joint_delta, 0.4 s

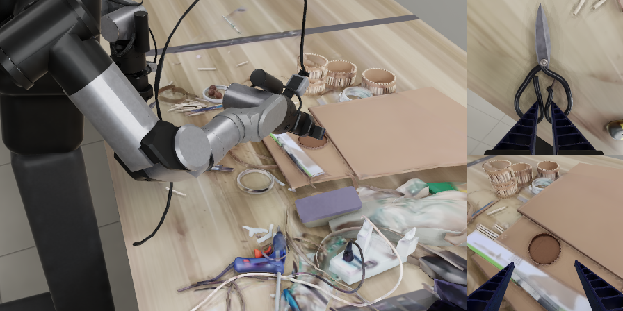R joints -39 -23 35 -80 -32 37 -87, 543 -15 100, 66 50 -57, 60 -80 0, 89. L joints 1 60 -31 -131 42 83 -6, 165 261 35, 1 0 -100, 72 -70 0, 21. Camera 6 -1067 891, 25 76 -60, 95 -32 0

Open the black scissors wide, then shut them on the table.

R500500500500500500500501 L523507500514492469515479
